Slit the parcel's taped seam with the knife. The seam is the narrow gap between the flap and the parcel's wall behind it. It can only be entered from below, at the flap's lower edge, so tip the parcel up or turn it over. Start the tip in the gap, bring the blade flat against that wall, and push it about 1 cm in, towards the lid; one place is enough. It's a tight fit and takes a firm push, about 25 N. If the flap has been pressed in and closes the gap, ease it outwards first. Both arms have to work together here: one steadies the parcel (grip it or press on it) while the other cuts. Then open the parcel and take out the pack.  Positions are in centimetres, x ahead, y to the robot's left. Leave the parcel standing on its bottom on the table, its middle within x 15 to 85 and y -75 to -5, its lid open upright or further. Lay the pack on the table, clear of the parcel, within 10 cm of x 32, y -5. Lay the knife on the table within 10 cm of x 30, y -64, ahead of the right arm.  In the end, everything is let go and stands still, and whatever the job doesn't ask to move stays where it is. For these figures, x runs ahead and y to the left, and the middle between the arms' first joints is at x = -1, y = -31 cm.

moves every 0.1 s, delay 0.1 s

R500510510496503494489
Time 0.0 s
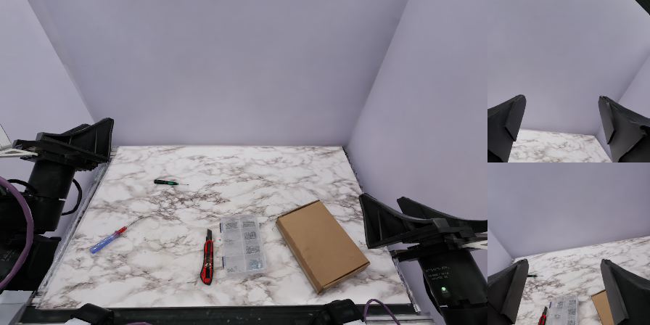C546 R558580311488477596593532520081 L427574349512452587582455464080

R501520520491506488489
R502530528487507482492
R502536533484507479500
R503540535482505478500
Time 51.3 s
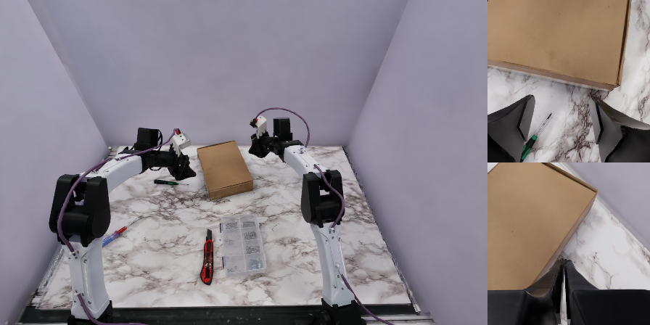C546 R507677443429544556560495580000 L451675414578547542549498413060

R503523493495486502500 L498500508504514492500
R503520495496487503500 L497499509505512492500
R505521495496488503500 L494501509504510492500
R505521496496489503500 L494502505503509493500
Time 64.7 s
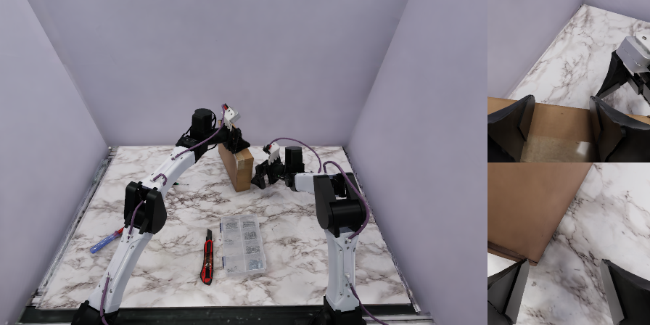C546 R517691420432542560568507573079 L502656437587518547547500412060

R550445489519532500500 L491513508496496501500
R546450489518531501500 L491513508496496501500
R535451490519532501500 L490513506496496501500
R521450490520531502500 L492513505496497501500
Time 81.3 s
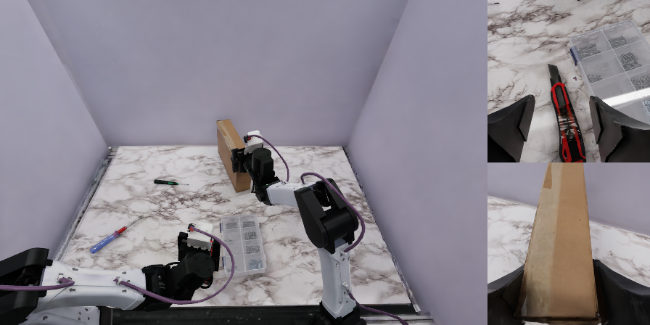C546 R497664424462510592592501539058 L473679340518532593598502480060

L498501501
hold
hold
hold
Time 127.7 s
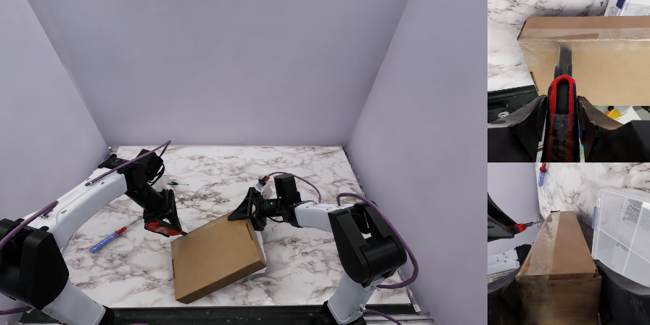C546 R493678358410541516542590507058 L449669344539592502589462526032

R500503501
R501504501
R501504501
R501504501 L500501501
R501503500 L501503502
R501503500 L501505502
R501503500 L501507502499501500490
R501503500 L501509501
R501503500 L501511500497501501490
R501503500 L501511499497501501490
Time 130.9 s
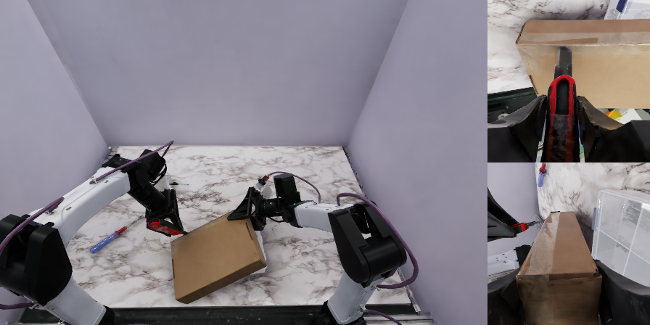C546 R493678359410541516542590508059 L450670345538592501589463526032

R500502500 L500505524509500501490
R500502500 L500505524509500501490
R500502500 L500505524509500501490
R500502500 L501505521508500501490
R500502500 L501505518506500501490
L501505515505500500490
R501502500 L501505512504501500490
L501505512504501500490
L501506513504501501490
L501506513504500501490
L500506513504500501490
L500506513504500501490
L500506513504500501490
L500506513504500501490
L500506513504500501490
L500506513504500501490
L500506513504500501490
L500506513504500501490
L500506514504500501490
L499506513504500501490
L499505520507499501490
L498504526510499501490
L498503531512499502490
L498502535515499502490
L499502536515499501490
L499502536515499501490
L499502531513499501490
L500502528511499501490
L500503525510500501490
L500503524510500501490
L500503521508500500490
L501504518507500500490
L501504515505500500490
L501504512504501500490
L501504513505501500490
L501504513505500501490
L501504513505500501490
L500504513505500501490
L500505514505500500490
L499504514505500500490
L500504514505500500490
L500504513505500501490
L501504513505500501490
L500504513505500501490
L500504513505500500490
L500505514505500500490
L500504513505500500490
L499503519507500501490
L498503526510499501490
L498501529512499501490
L498500533514499501490
L498499533514499501490
L498499534515499501490
L498498534515499501490
L498498533515499501490
L498498529513499501490
L499499526511499500490
L499499523510500500490
L499500523510500500490
L500500520508500500490
L500501516507500500490
L501501514505501500490
L500501513505501500490
L500501513505500500490
L500502513505500500490
L500502513505500500490
L500502513505501500490
L500502513505501500490
L500502513505500500490
L500502513505500500490
L500502513505501500490
L500502513505501500490
L500502513505501500490
L500502513505500500490
L500502513505500500490
L500502513505500500490
L500502508503501500490
L501502503501501500490
L501502502
L501502501
L500501501
L499499501
L498496500
L498496500
L498496500
L499498500
L499499500
L499501500
L499503501
L499503501
L499503501
L499503501
L499503501
L499503501
L499503501
L499503501
L499503501
L499503501
L499503501
L499503501
L499503501
L499503501
L499502505502500500490
L498501509503500500490
L498500512504500500490
L499500512505500500490
L499499514506500500490
L499499517507500500490
L499499517507500500490
L498498517507500500490
L498497518508500500490
L498497518508500500490
L498496517508500500490
L497495517508500500490
L497495517508500500490
L497495517508500500490
L497495517508500500490
L497495517508500500490
L498495517507500500490
L500494511505501500490
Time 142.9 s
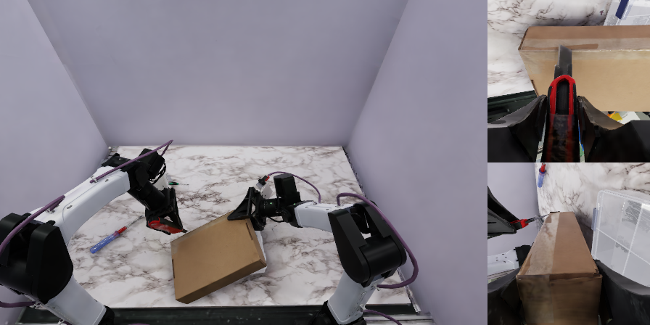C546 R493678359410541517542590508059 L449671348538592504589462526032

L502492502
L502494496
L501496493
L501497493
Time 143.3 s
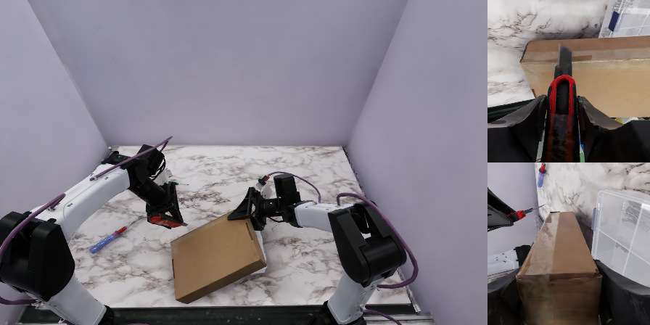C546 R493678359410541517542590508059 L449670351538592508589462523032

L501497493
L501497494
L501497495
L501497497
L501497498
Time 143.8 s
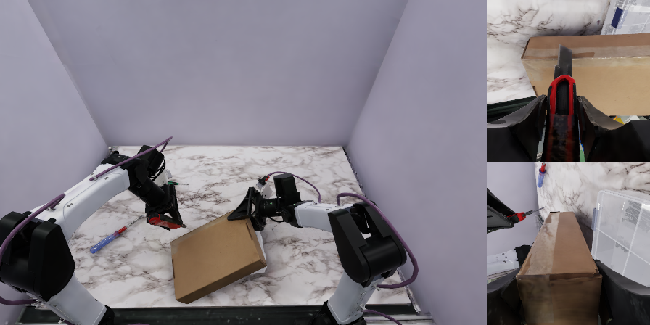C546 R493678359410541517542590508059 L449670350537593506590463524032

L501497499
L501497500
L501497500
L501497500
L501498500
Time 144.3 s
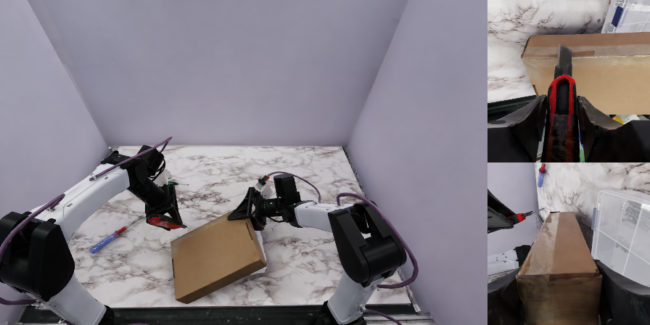C546 R493678359410541517542590508059 L449670350537593506589462524032

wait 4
L501500496499500500490
L501500493497500500490
L501500492
L500501490496500500490
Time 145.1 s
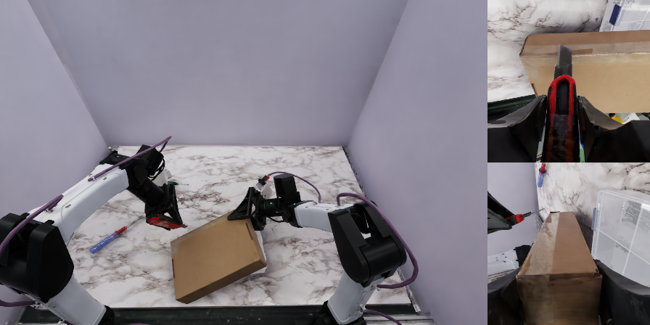C546 R493678359410541517542590508059 L449669349538592506589462524032

L500501488495500500490
L501501488495500500490
L501503488496500500490
L501505489496499500490
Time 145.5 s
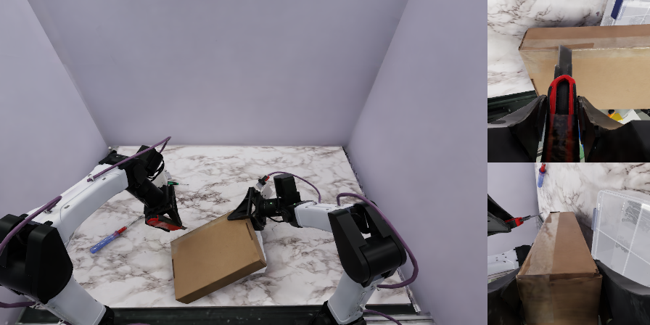C546 R493678359410541517542590508059 L449668348539592504589462525032

L501506490497499500490
L501507491496499500490
L500509491496499501490
L501509493496499501490
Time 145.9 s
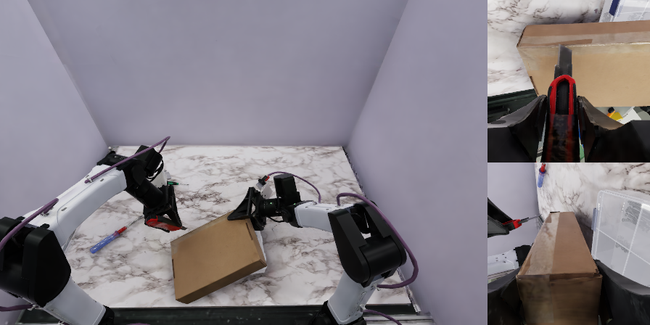C546 R493678359410541517542590508059 L449667347539592505589461524032

L500509493496499501490
L500509493496499501490
L500508494497499501490
L500505497
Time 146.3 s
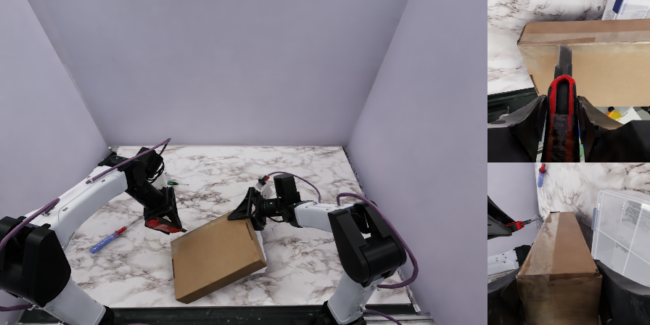C546 R493678359410541517542590508059 L449669346539592503589462525032

L500502499
hold
L500500502
hold
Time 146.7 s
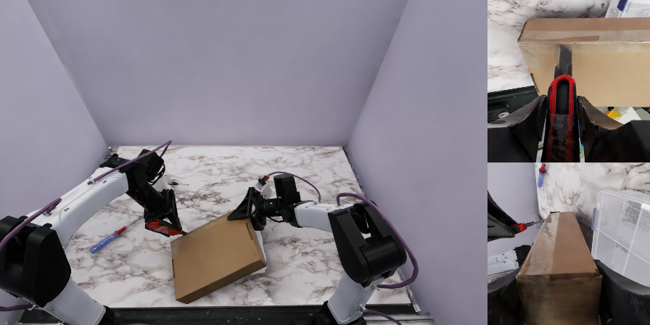C546 R493678359410541517542590508059 L449670345539592501589462526032

hold
hold
hold
hold
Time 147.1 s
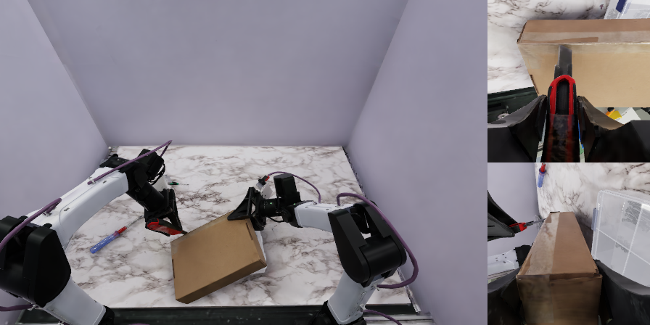C546 R493678359410541517542590508059 L450670345539592502589462526032

L499500501
L499500502
L499500502
L499500502
L500501502
L500502502
L501504502
L501505502
L501505501
L500505500
L500505500
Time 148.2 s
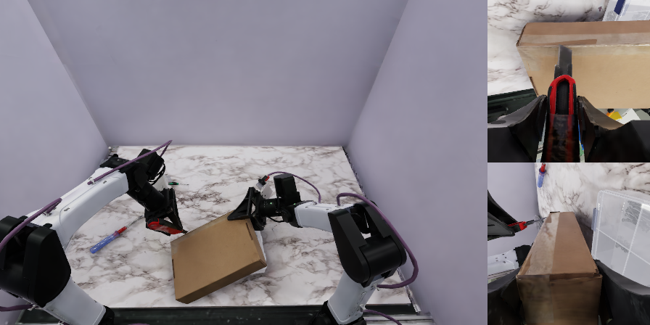C546 R493678359410541517542590508059 L450670346539592503589462526032

L500504500
L500504500
L500504499
L500503499
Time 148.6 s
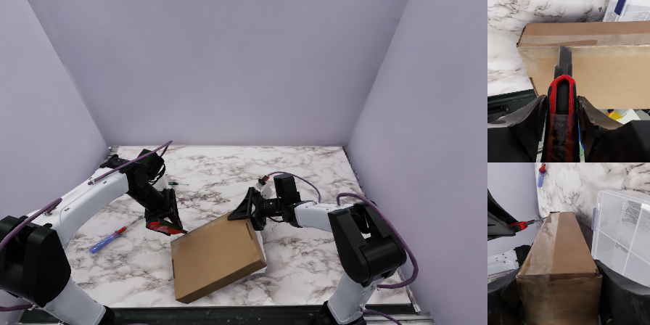C546 R493678359410541517542590508059 L450670346539592503589461526032

L500503500
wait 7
L501502500
L501503500499501501490
L501504500
L501504500
L501504500
L501504500
L501504500
L501504500
L501504500
L501504500
L501504500
L501504500
L501504500
L501504500
L501504500
L501504500
L501504500
L501504503500500501490
L501504506502500501490
L500503510503500501490
L500503509503500501490
L500503512504500502490
L500503515506499502490
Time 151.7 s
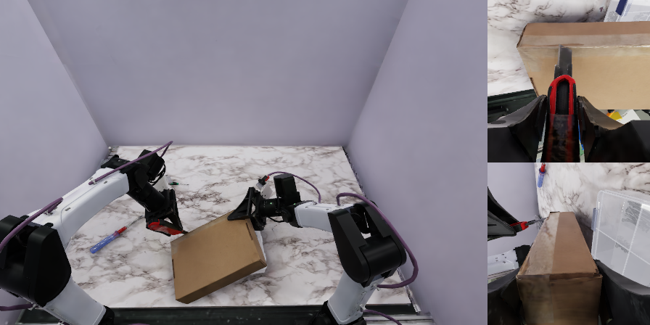C546 R493678359410541517543590508059 L450671346539592503589462526032

L500503517506499502490
L500503516506499501490
L500503515506500501490
L500503515506500501490
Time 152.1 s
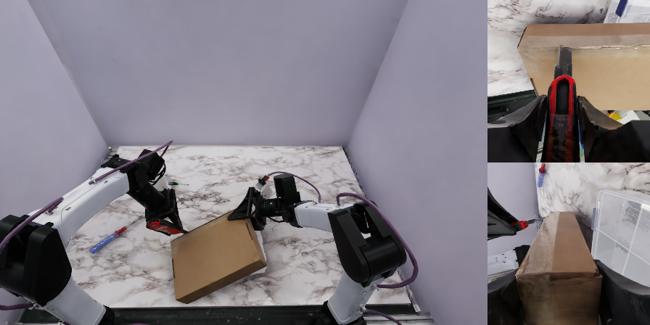C546 R493678359410541517543590508059 L450671346538592503589462526032

L500503515506500501490
L501503515506500501490
L501503515506499501490
L501503515506499501490
L500503515506500501490
L500503515506500501490
L500503515506500501490
L501503515506500501490
L501502515506499501490
L501503515506499501490
L500503515506500501490
L500503515506500501490
L500501512502500500490
L499500509499501499490
L499498508
L497496505
L497494504
L496492504
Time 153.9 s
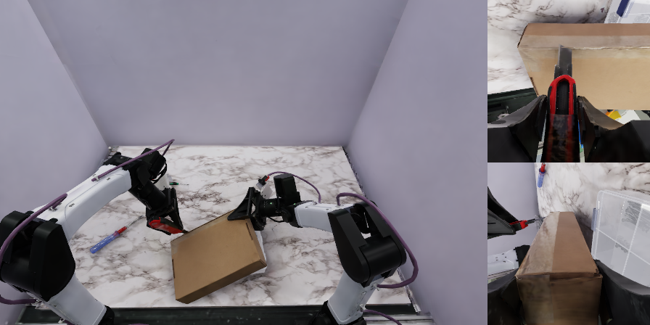C546 R493678359410541517543590508059 L450671347538593500589464527032

L496492504
L497492504
L498492501
L499493498
L499493498
L499494496
L498496495
L498496495
L498496495
L498496495
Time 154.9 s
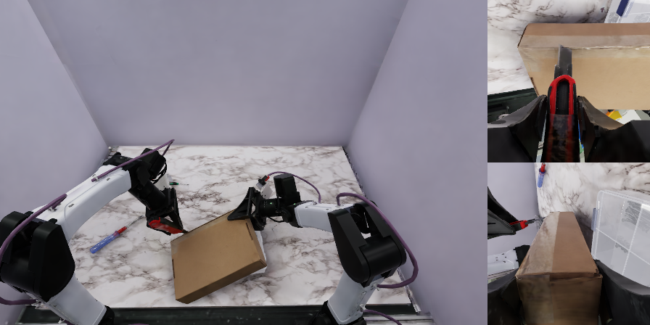C546 R493678359410541517543590508059 L450671346538593501589463526032

L498496495
L499496496
L499496497
L499496498
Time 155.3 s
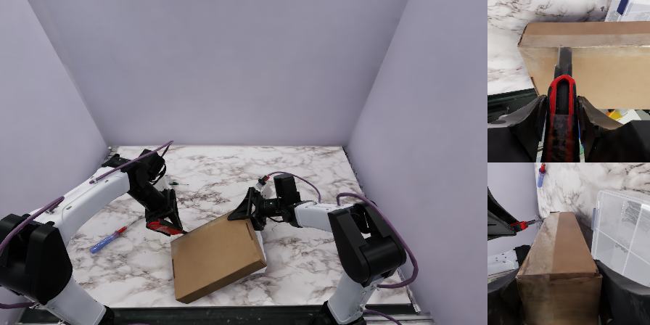C546 R493678359410541517543590508059 L450671346538592502589463526032

L499496499
L499496499
L500496499
L500496500
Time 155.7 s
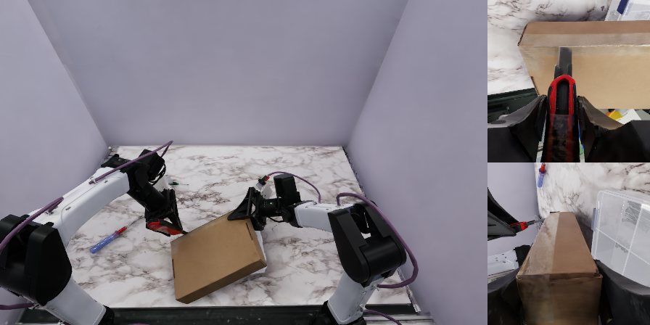C546 R493678359410541517543590508059 L450670346538592502589462526032

L500497500
L500498501
L500498501
L501498501
L501498501
L501498501
L501498502
L501498502
L501498501
L501498502
L501498503
L501499503
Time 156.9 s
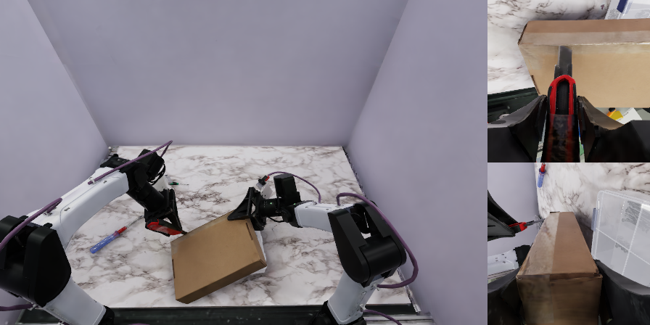C546 R493678359410541517543590508059 L449670345538592502589462525032

L500500503
hold
L501503501
L502504501
L502506500
L501507500
L501508500
L501509500498499501490
L501509503499499501490
L500509506501499501490
L500510509502498501490
L499509512503498501490
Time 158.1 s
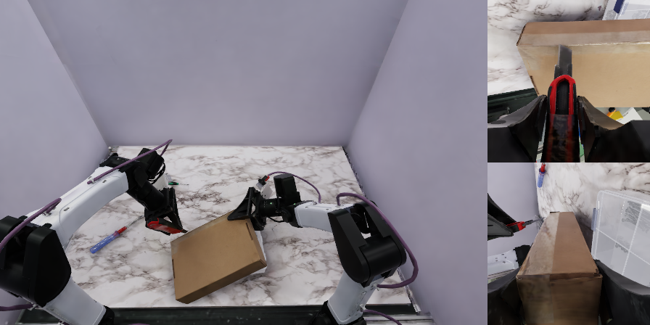C546 R493678359410541517543590508059 L450669346539592504589461524032

L499509514504498502490
L498509512503498502490
L499509510503498502490
L498509509502498503490
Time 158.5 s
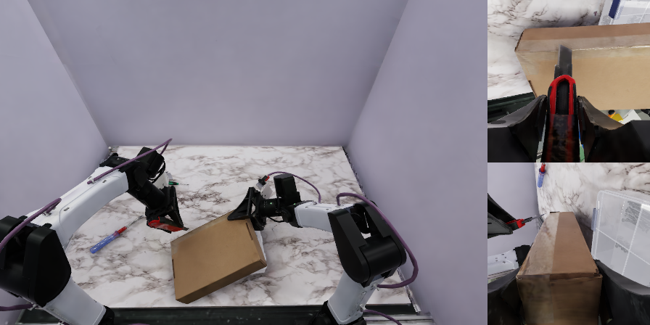C546 R493678359410541517543590508059 L450669348540592506589460523032

L498510507501498503490
L497510506501498503490
L497510506501498503490
L498509505
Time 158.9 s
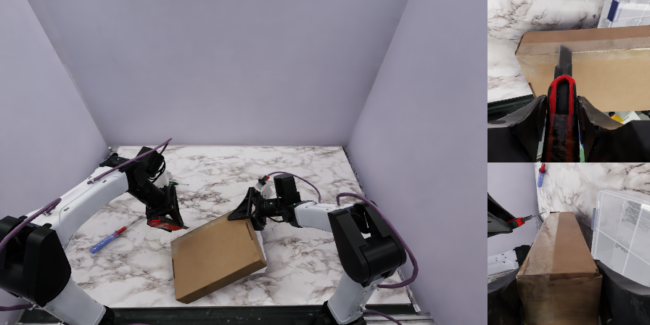C546 R493678359410541517543590508059 L450669349539592508589460523032

L498509503
L499508500
L499507499497499501490
L500505498
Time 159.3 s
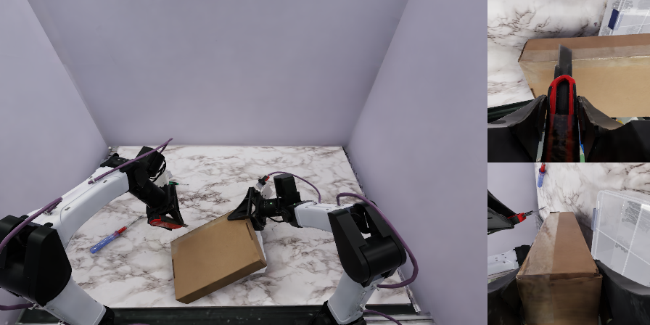C546 R493678359410541517543590508059 L450671350537592509589462524032

L500502498
hold
hold
hold
